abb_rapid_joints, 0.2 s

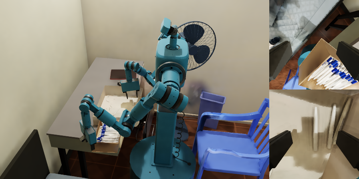R joints 122 -98 41 106 33 -134 -33, 285 -199 52, -12 -2 -99, -97 -19 12, 72. L joints -119 -102 92 -104 12 134 -40, 462 405 101, 0 -3 -100, 64 -77 2, 72. Camera 36 1492 1290, 11 -82 -56, -99 -13 0
T_ROB_R: MoveAbsJ [122.0,-97.5,41.1,105.8,33.0,-134.1,-32.6], vmax, fine, tool0;
T_ROB_R: g_MoveTo 72.0;
T_ROB_L: MoveAbsJ [-119.0,-102.5,92.0,-104.3,11.7,133.6,-39.7], vmax, fine, tool0;
T_ROB_L: g_MoveTo 72.0;

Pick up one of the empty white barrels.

! wait
